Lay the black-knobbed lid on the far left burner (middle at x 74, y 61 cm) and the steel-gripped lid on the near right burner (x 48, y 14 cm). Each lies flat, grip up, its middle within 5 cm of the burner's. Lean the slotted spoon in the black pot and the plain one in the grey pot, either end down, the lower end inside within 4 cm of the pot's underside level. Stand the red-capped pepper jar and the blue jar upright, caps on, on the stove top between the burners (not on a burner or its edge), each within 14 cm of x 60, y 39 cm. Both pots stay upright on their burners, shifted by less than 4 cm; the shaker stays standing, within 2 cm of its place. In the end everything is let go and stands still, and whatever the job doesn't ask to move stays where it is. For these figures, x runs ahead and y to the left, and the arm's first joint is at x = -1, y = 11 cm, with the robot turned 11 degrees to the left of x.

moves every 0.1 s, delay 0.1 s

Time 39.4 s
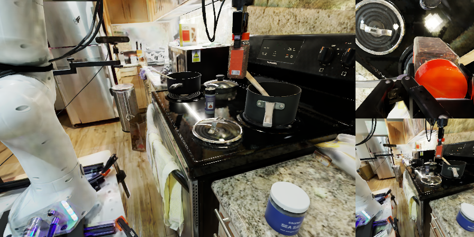C526 R550516418499600501547500588059e446457361

R489520560
R495529557
R499534554
R503543543
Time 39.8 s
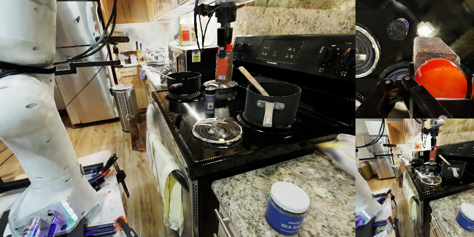C526 R546529442499600501547500588059e450462369

R504548535
R504544520
R503537511
R501524502
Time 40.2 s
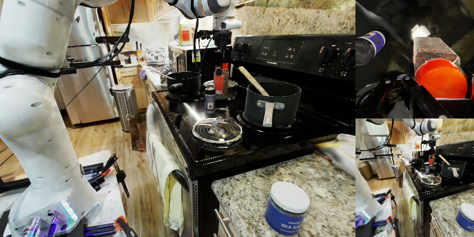C526 R548548453499600500547500588059e456469376

R500518501
R500512500
R500508500
R499505499
